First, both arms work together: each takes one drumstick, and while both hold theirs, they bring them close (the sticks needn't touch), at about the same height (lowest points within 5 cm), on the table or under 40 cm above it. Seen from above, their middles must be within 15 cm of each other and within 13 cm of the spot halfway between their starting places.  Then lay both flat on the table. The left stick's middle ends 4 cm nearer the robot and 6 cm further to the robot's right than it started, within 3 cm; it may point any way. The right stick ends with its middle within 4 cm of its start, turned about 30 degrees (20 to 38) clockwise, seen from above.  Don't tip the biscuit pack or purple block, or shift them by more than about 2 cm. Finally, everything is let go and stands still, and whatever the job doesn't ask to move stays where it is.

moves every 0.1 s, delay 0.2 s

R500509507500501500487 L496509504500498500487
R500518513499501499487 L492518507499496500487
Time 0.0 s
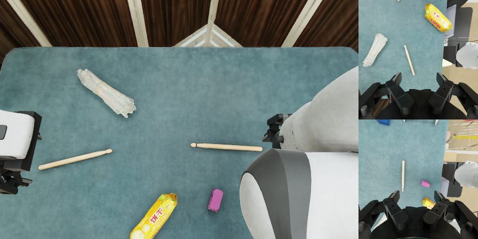C568 R546632280498600503501503400085e548551161 L423634281500600502497502400085e422550163

R501536526499502499479 L485536515499493500477
R501545534499502499488 L481546519499491500487
R502554538499502499476 L479555522500491500475
R502557537499503499486 L479558521500491500485
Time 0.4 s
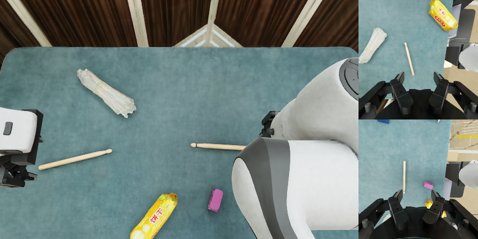C568 R547642287498600502499502400066e548548170 L419643285500600501505501400067e423548169

R502558535500503499487 L481559519500492500488
R501560532500502499500 L482561517500492500500
R501562526 L486562515500493500500
R500564523500502499500 L489563513500495500500
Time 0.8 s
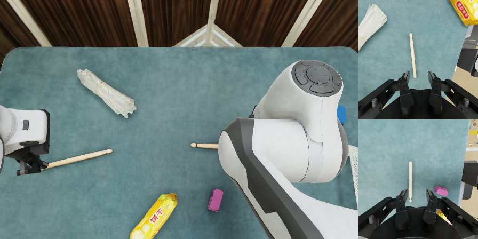C568 R548669302499600501495500400047e548544202 L410670293500600500519500402047e422543195

R501558515 L494555509
R500550510 L495547507501498500500
R500532505 L498530503
R500520504 L499520502
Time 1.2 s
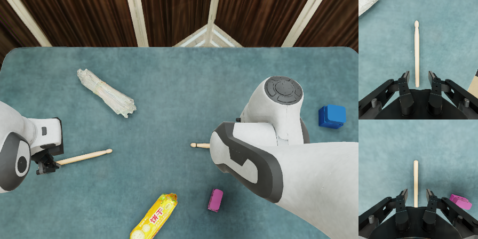C568 R548693308500600500493500400047e547548225 L407693296500600499524499403047e419546218

R500507502 L500507502
R500502501 L500501502
hold
hold
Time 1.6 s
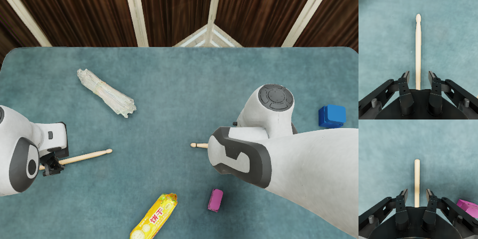C568 R548698309500600500493500400047e547551232 L406698297500600500525500403047e418548226

hold
R500508500 L500508500
R501516500 L500515500
R501522500 L500521501
R500521501 L500521502
R500514502 L499514502
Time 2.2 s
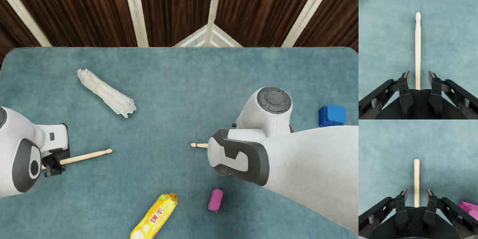C568 R548704309500600500493500400047e548553236 L407703296500600500525500403047e418549229

R500509501 L499510501
R500505501500500500460 L499505501500500500460
R500503500500500500460 L500503501500500500460
R500502501500500500460 L500502501500500500460
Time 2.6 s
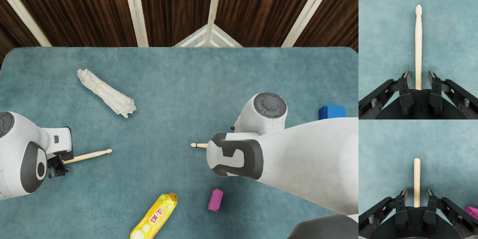C568 R548708309500600500493500400042e548555240 L406707297500600500525500403044e418552234

R500501501500500500468 L500501501500500500466
R500501501500500500478 L500501501500500500476
R500501500500500500485 L500501501500500500485
R500501500500500500485 L500501500500500500486
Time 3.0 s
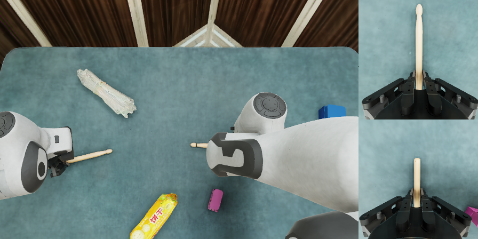C568 R548708309500600501493501400015e548555240 L406707297500600500525500403015e418552234

R500501500500500500485 L500501500500500500486
R499491500 L501491500
R498482500 L502482500
R488465498499502500490 L512466501500503500490
R479457496499503500490 L520457500500506500490
R463461495500505500490 L536462502500510500490
R456471495500506500490 L544470502500513500490
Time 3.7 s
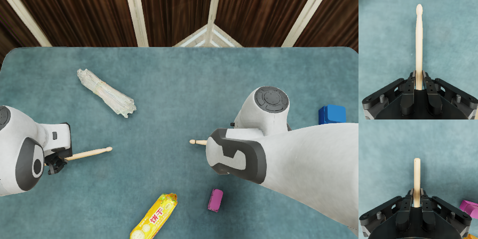C568 R544697309500600500491500400015e546551233 L411697298500600500520500402014e420548226

R449484494500507500490 L551483504499515500490
R448487496500508500490 L552487504499515500490
R447492496500508500490 L551492506500515500490
R447494496499508500490 L553495505500516500490
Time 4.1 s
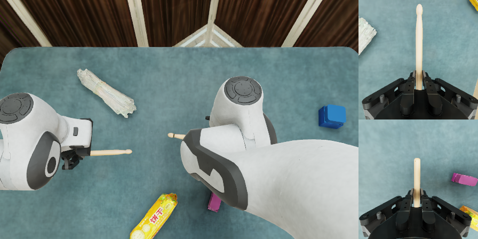C568 R526689308500600501482501402015e543548224 L428688299500600500502500400014e424545217

R452497497499507500490 L547498504500514500490
R457499498500506499490 L542499505499512500490
R473500499500504499490 L527498504500508501490
R482499498500503500490 L517498502500506501490
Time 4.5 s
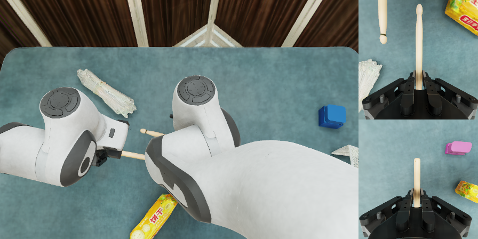C568 R505687307499600500472500404015e538548225 L449687301501600500480500402014e427546218

R495499500 L505499501
R498499500
hold
L499498500
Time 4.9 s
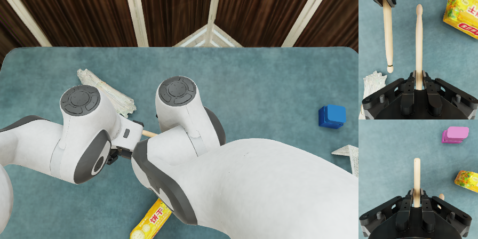C568 R499687307500600500468500405015e536549226 L456687301500600500473500404014e429546219

L499498500
hold
hold
hold
hold
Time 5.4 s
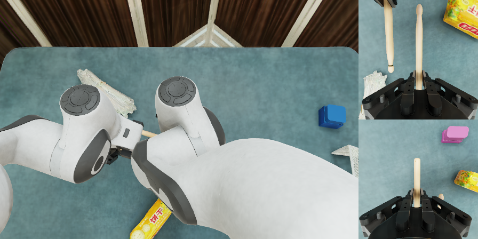C568 R498687307500600500468500405015e536549226 L455686302500600500473500404014e429546219

R510499500500501500490 L492500497
R520499499500503500490 L485500495
R538500499500505500490 L471501491
R547501498500507500490 L464501489
R554503498500508500490 L457504486
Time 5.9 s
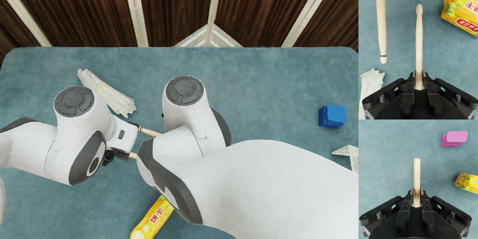C568 R506687306500600500464500407015e538548224 L449686300499600500473500404014e428545217

R555504498500507500490 L456507486
R553509499501507500490 L458515487
R553514499501508500490 L460522488
R546525499500507500490 L471530492
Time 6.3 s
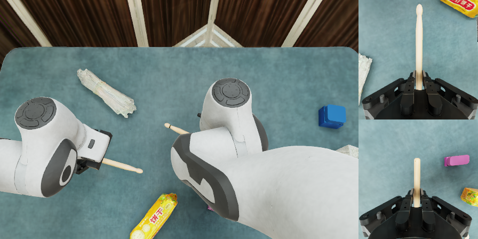C568 R526688306500600500454500411015e543547223 L433689295500600500473500404014e425545215

R540534499500505500490 L480535495
R524535501 L491530500
R513530501501502500490 L495523501
R503520501 L497514502
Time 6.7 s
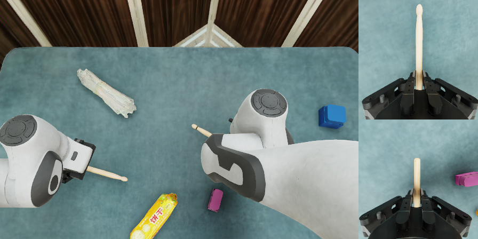C568 R544699304500600500446500416015e546549229 L422700291500600500473500404014e422547223

R502516502 L498512501
R501511501 L499509501
R501508501 L499507502
R500504501 L500503502
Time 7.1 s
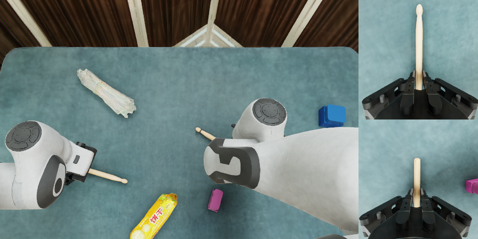C568 R547707305500600500445500417015e546553237 L421707291500600500473500404014e422550230

R500502501 L500502501
hold
hold
hold
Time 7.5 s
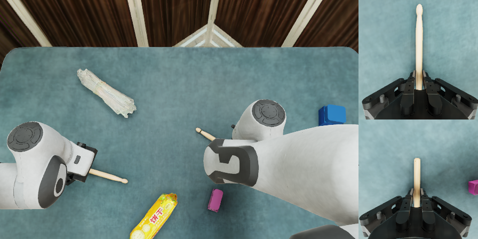C568 R547708305500600500445500417015e546554238 L421707291500600500473500404014e422550232

R500501501500500500532 L500501501500500500533
R500501500500500500532 L500500501500500500533
R500500500500500500531 L500500501500499500532
R500499500500500500522 L500499501500499500523
R500493500500500500540 L500494500500500500540
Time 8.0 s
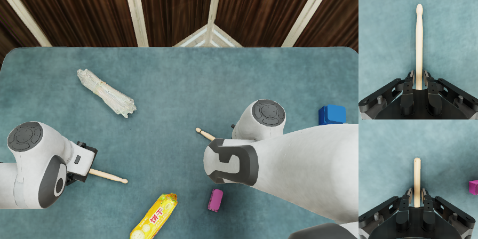C568 R547708305500600500445500417030e546554238 L421708291500600500473500404029e422550232

R500488500500500500540 L500489500500500500540
R500475499499500500538 L500475499500500500538
R500466498499500500531 L500465498499500500532
R501458498500500500522 L500458498499500499522
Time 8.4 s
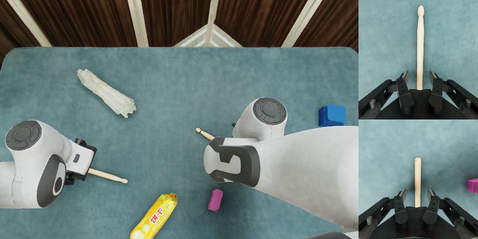C568 R546704305500600501445500416064e546552233 L421704292500600501473500404062e422548226

R500458497500500499512 L500457498499500499513
R500465496 L500465498
R500471498 L501470497
R501481499 L501481498
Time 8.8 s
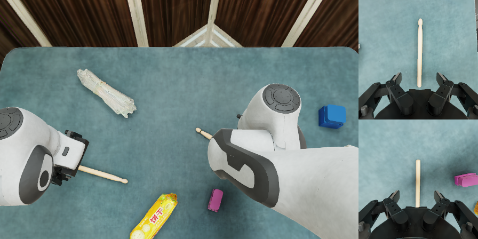C568 R546689305500600501445501416085e547547222 L421689292500600500473500404085e422544212

R501488499 L501487499
R500495498 L500495499
R500498499 L500498499
hold
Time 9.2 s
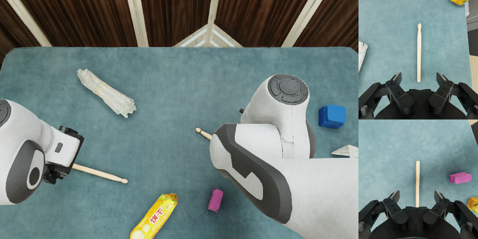C568 R547682305500600501445501416085e547545215 L421681292500600500473500404085e422543203

hold
hold
hold
hold
hold
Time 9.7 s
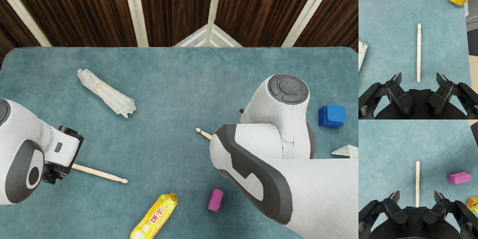C568 R547682305500600500445501416085e547545215 L421681291500600500473500404085e422543203

hold
hold
hold
hold
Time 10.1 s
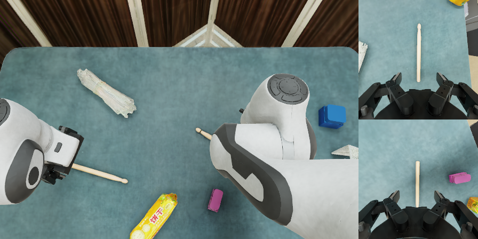C568 R547682305500600500445501416085e547545215 L421681291500600500473500404085e422543203

hold
hold
hold
hold
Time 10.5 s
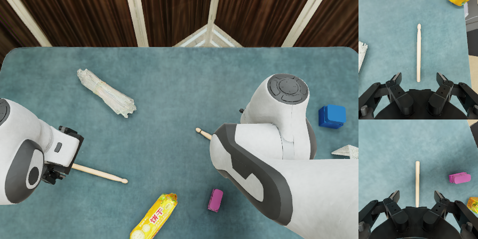C568 R547682305500600500445501416085e547545215 L421681291501600500473500404085e422543203

hold
hold
hold
hold
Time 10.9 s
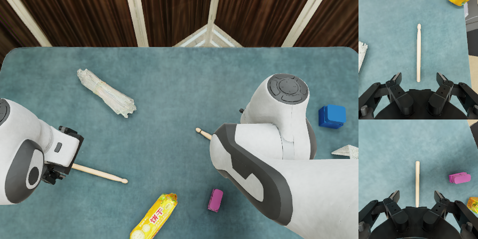C568 R547682305500600500445501416085e547545215 L421681291501600500473500404085e422543203

done
